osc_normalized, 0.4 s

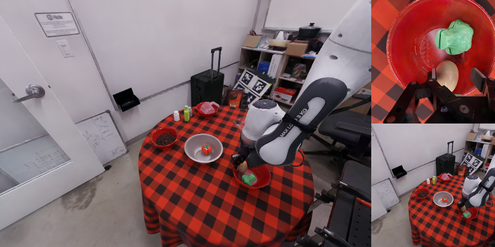R 493 -12 49, 1 0 -100, 52 86 0, 58. Camera 359 437 644, 59 -51 -63, -68 -73 -5

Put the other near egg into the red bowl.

[0.041, -0.419, 0.278, 0.002, -0.004, 0.155, -0.38]
